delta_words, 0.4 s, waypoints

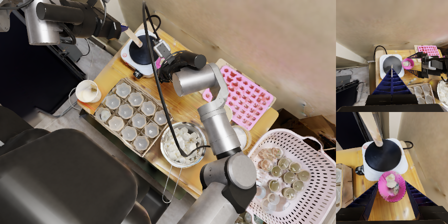R -11 862 355, -36 77 52, 77 -7 64, 74. L -137 715 417, 56 74 38, 72 -21 -66, 2. Camera 935, 0 98 19, 100 0 0

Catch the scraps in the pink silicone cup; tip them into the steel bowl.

R right 2 tipaway 0 close 7 L up 2 away 2 tipaway 0 close 2
